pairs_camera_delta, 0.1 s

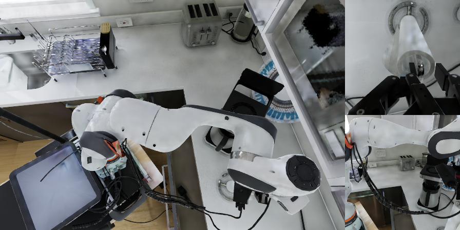R 318 259 646, 16 43 89, 22 -89 39, 34. Camera 1008, 0 -40 -92

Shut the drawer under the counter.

position x=+2 y=+1 z=-2 rotation rx=-0.2 ry=+0.0 rz=+0.1 grip=+1
